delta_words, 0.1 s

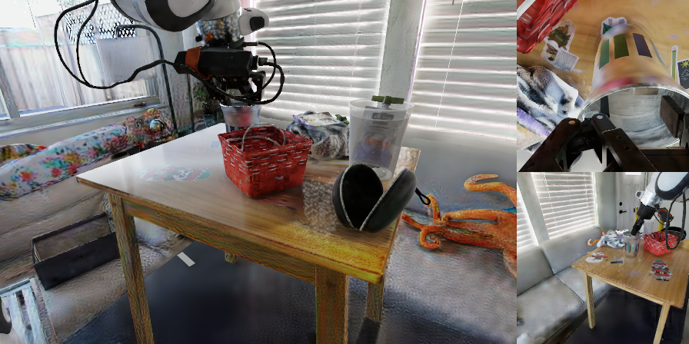R -43 144 697, 14 91 38, -94 1 33, 53. Camera 248, -1 39 92, 100 2 0

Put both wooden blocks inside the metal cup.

R up 1 tipaway 0
